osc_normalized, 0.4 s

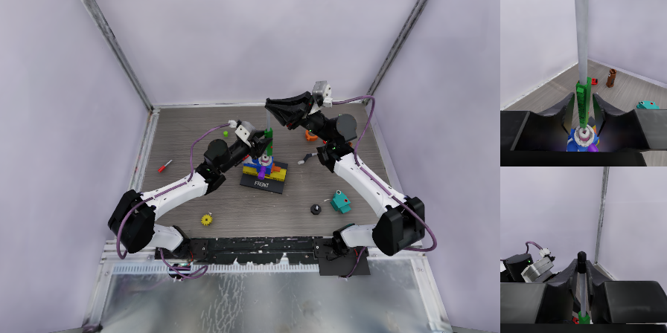R 315 -37 458, 34 83 44, 91 -41 5, 14. L 319 -26 302, 62 -78 12, -78 -62 -1, 32. Camera -164 11 956, 49 2 -87, -1 -100 -3

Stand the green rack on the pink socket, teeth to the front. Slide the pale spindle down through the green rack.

[0.002, -0.002, 0.001, 0.000, 0.000, 0.000, 1.00, 0.008, -0.010, 0.000, 0.008, -0.005, -0.086, 0.26]
